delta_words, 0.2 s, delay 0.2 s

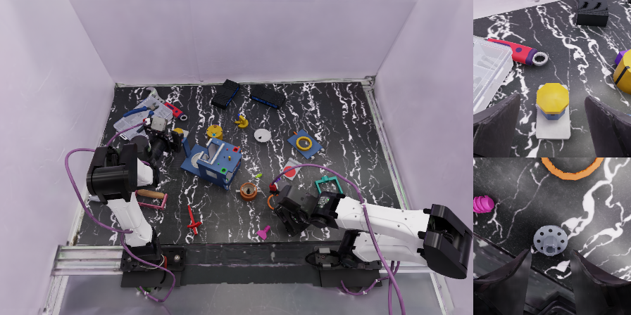R 170 924 283, -23 93 29, 79 0 62, 41. L -250 880 618, 34 12 93, 94 1 -34, 66. Camera 962, -1 87 50, 100 1 0

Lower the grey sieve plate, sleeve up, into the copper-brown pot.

R left 3 down 10 away 3 tipaway 0 close 1 L tipaway 0 open 1
